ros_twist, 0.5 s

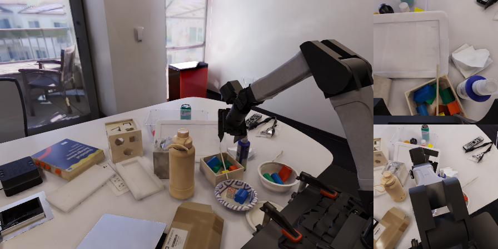R 498 -113 175, 52 -37 -77, -65 -76 -7, 51. Camera 35 516 625, 66 -60 -45, -66 -75 2

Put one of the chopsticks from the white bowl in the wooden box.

twist: {linear: {x: 0.000, y: -0.001, z: -0.001}, angular: {x: 0.00, y: 0.00, z: 0.00}}
gripper: {position: 0.050}
